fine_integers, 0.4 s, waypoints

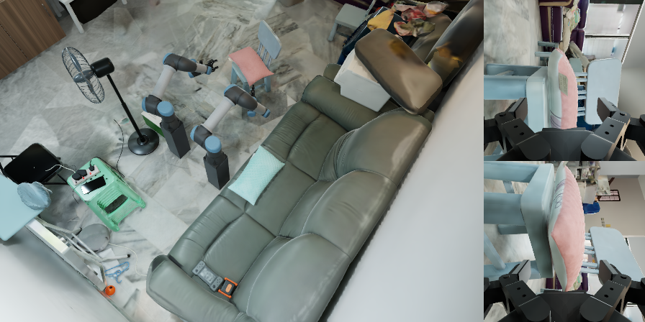R 813 19 331, 81 59 0, 0 -1 100, 85. L 825 479 334, 92 -38 0, 0 0 100, 85. Camera -780 -1187 2771, 34 29 -89, 64 -77 0
81314,1900,33099,8469,16553,16620,8490,82491,47866,33441,13711,9191,9132,8495

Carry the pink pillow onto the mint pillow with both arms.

89140,9211,32823,7242,17703,17760,8489,82485,47861,33437,13712,9194,9131,8494
